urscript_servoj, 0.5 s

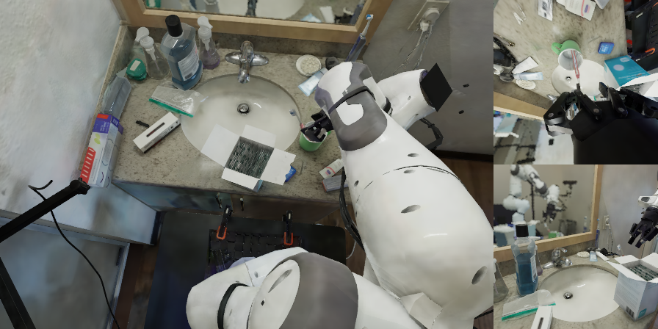R joints 24 -19 -53 -146 17 134 -98, 427 -130 181, 22 40 -89, -85 52 3, 50. Camera 43 26 909, 33 1 -94, 8 -100 1
servoj([0.4264, -0.3293, -0.9195, -2.5428, 0.2971, 2.3333, -1.7097])
rq_move(110)

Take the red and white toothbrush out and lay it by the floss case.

servoj([0.6096, -0.1303, -1.1507, -2.4261, 0.5485, 2.2325, -2.0625])
